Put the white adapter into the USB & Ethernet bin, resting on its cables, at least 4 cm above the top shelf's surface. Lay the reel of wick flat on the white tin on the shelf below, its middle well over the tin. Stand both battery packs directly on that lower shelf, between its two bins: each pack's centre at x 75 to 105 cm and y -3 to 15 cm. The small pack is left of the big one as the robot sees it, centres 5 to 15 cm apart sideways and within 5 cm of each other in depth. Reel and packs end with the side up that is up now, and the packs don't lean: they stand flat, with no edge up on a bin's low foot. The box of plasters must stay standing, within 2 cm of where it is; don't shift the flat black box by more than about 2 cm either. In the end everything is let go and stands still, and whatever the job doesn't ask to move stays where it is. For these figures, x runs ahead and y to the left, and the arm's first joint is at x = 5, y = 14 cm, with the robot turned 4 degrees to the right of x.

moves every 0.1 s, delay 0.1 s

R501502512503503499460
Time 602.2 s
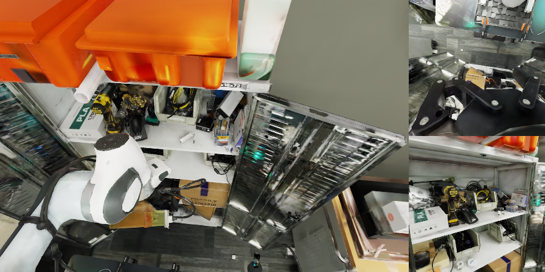C552 R464668301512598483401511497088e431598195

R502505523506505498460
R503507537509509497460
R503510545511511497467
R503510547511512497477
R504510549511513496486
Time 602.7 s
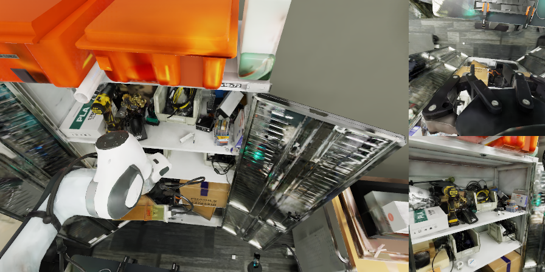C552 R464670312514599492401514506046e431597199

R505509550511514496500
R506508552512514496500
R506504540509511497500
R507504540508512497500
R508504543509513496500
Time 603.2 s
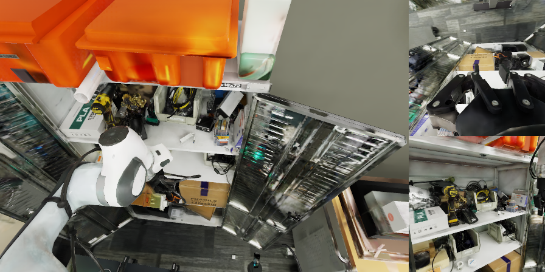C552 R465674328517599503404516522042e432595208

R509505549510514496500
R508504539508511496500
R509505541508511496500
R510505544509512495500
R510505550511513495500
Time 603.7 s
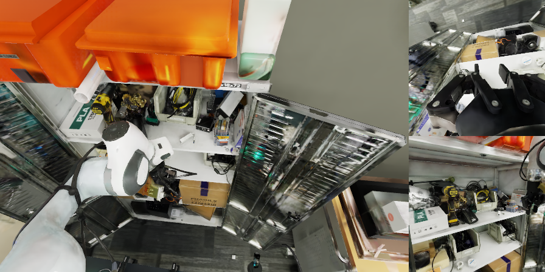C552 R466677342521597512408515537042e433593217

R509504540508511496500
R509505542509511496500
R510505545510511495500
R510506550512512494500
R508505540509509496500
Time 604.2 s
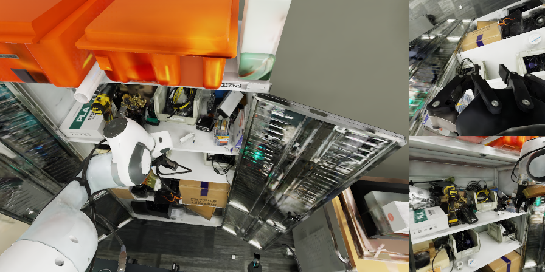C552 R467679357528594521415514550042e434593227

R507506542509509496500
R508505546511510496500
R509505552513511495500
R507505542510509496500
R507506543510509496500
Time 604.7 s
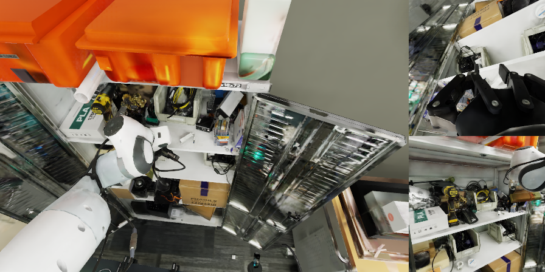C552 R469682371535589529421511561042e437594238

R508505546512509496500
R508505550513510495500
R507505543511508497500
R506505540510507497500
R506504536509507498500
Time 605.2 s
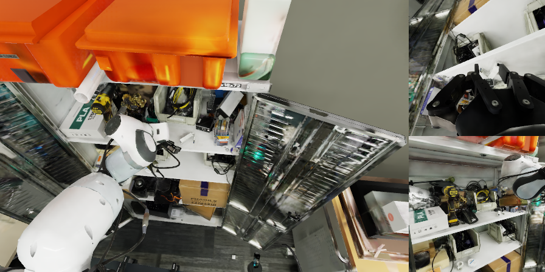C552 R470685384542583536428507569042e440596248

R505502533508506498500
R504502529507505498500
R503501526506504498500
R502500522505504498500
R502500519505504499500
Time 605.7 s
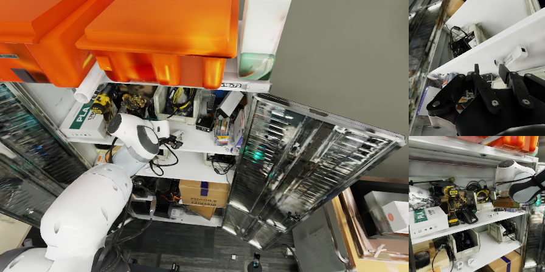C552 R471686393546580539433503574042e442599255

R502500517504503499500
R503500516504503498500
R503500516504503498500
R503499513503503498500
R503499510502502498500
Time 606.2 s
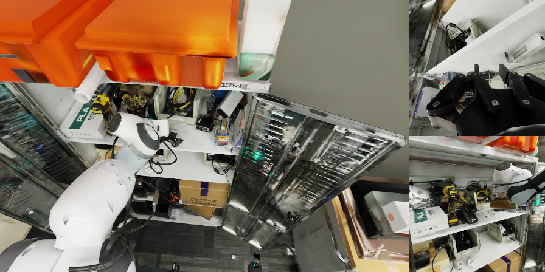C552 R471687397548578541435500576042e443600258

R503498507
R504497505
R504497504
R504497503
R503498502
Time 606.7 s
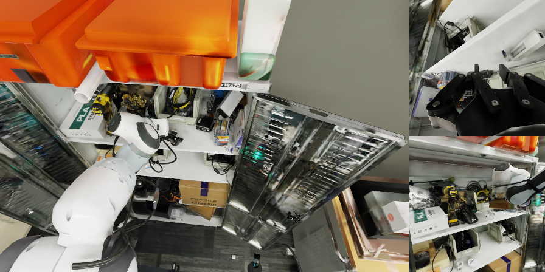C552 R472687398548577541435500576042e443601260

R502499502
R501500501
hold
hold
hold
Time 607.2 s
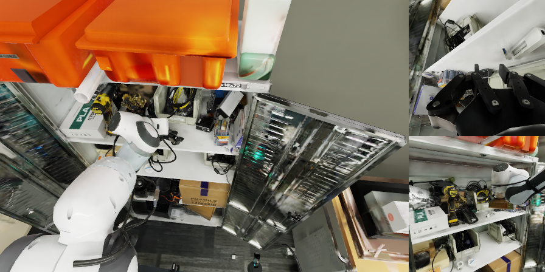C552 R472687399550577541436501577042e443601260

hold
R490499502
R481499504500501501500
R468499508
R461499510
R462499510500501501500
R467500509
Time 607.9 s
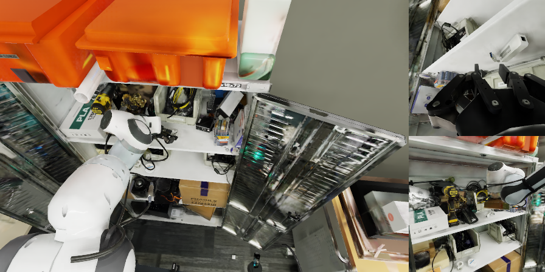C552 R462686401550576541436500577042e441602262

R475500508500502501500
R480500507
R484501506
R486501505
R488501504
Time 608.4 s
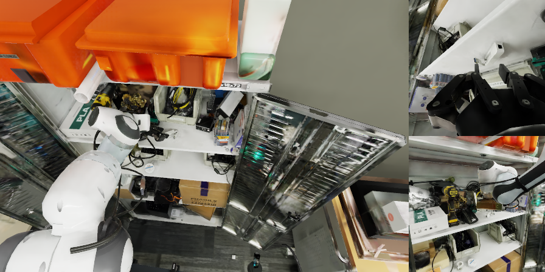C552 R454685403550576540438500578042e439603264

R489501504
R489500503
R488500503
R490500502
R493501502
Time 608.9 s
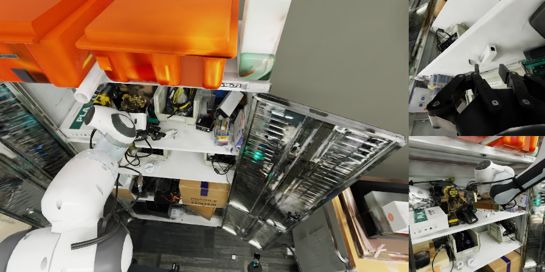C552 R450685404551576540438500578042e438604266

R496501501
R497501501
R498501500
R498501500
R498501500
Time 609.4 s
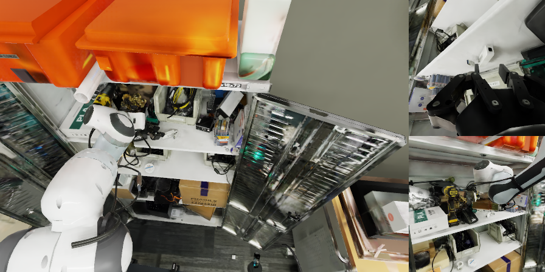C552 R450685405550576540438500578042e438604266

hold
hold
hold
hold
hold
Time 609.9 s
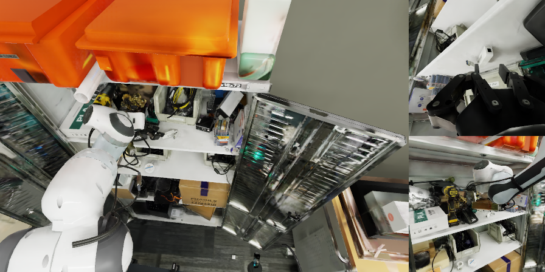C552 R450685405550577540438500578042e438604266

hold
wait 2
R504509503
R509518507
R513525510
R515528514
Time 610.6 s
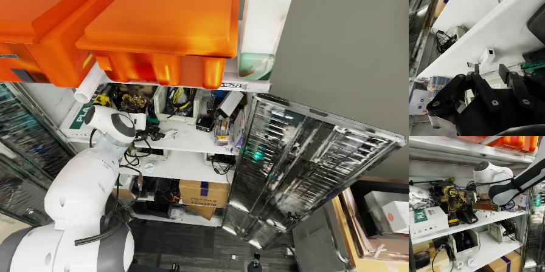C552 R451689405550578538439501579042e439605268

R513524515
R511520515
R507512512
R505507510
R503502508503499499500
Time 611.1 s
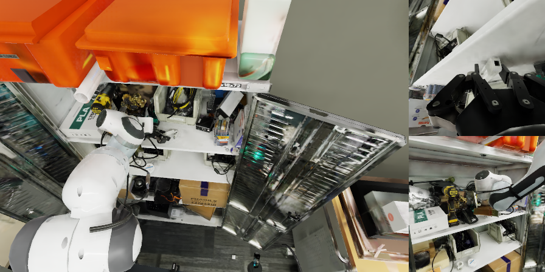C552 R455697408550578537439501579042e441608272

R502499506503499499500
R501498505
R501498505
R501499504502499499460
R501499504502499499460
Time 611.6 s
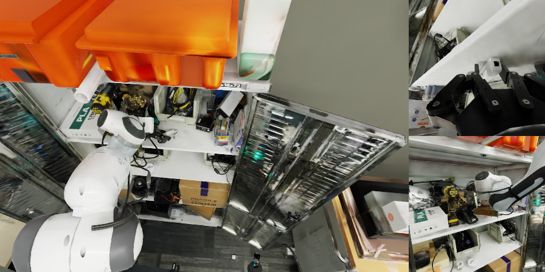C552 R455697408550578538439501579039e441609273

R501499504502499499461
R500500502501499499471
R499500501501500500481
R498500500500500500483
R499500499500500500483
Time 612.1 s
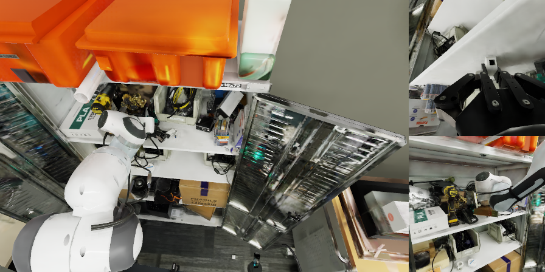C552 R456697409550577539438500579017e441609273

R500500499500500500483
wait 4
R499495498
R498489497
R496480496
R494471494
R494474493
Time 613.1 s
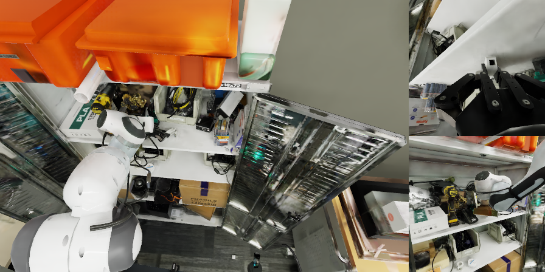C552 R455694410551576541438499579017e440608273

R496482492
R497491491497500500490
R498496491496500500490
R499498491496500500490
R499498491496500500490
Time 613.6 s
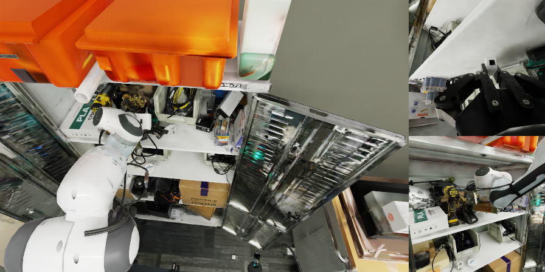C552 R454690410551575542438498579017e440607271

R498497492496500500490
R499497493
R499498496
R500499498
hold
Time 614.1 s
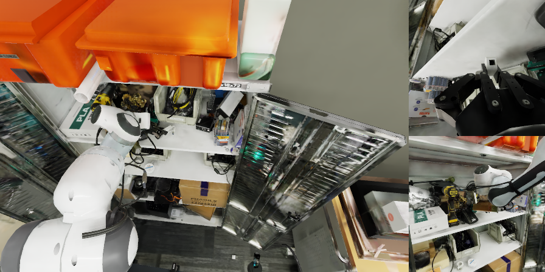C552 R454689408551577540438500579017e439607270

R501502499
hold
hold
hold
hold
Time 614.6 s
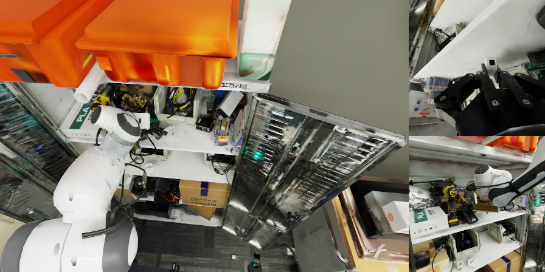C552 R454690408551577539438501579017e440606270

hold
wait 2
R501494500502496500490
R502488498503492499490
R505478496505485498490
R507470493507480497490
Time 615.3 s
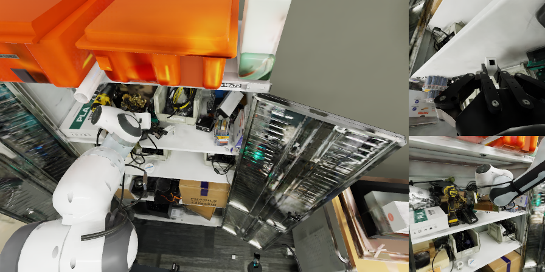C552 R454687408548576543434499575017e440605267

R509463491508476495490
R510461489508474494490
R511462495508473494490
R511464502509473494490
R512470516508474494490
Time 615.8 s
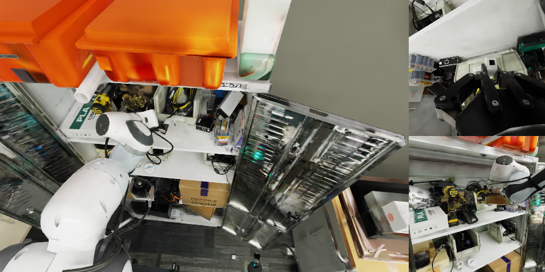C552 R457672407534569564414496551017e442600257

R512475527508474494490
R509484527506480496490
R508489536505483497490
R507492546505484498490
R506491556505483498490
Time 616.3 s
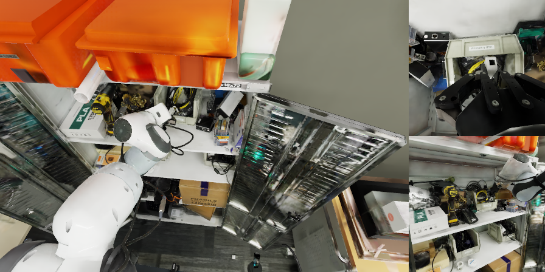C552 R462664414520562576404498527017e446600257

R505495549505487499490
R507498552505488499490
R508500553505489499490
R507500554505489499490
R506501544505492500490
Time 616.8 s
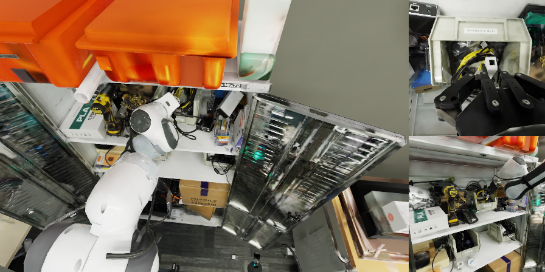C552 R464663428510559580401500512017e453606266

R506504540504494501490
R505506537504495501490
R504506535503496501490
R503506529503497501490
R503507526502498501490
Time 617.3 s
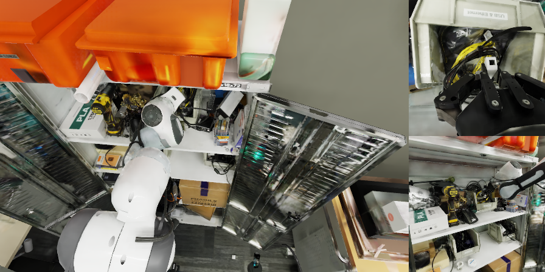C552 R465664437506557582400500507017e458613273

R503508523
R502508521
R501508520
R500509519
R500509519
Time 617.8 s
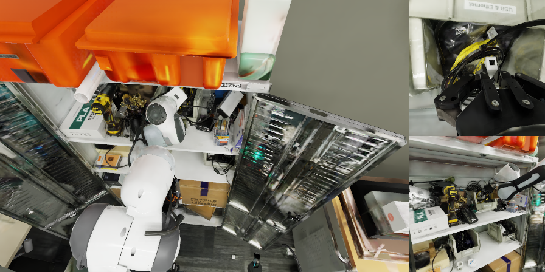C552 R466665441504556583400499506017e460617277

R501509517
R501510515
R501511514
R500511512
R500511511
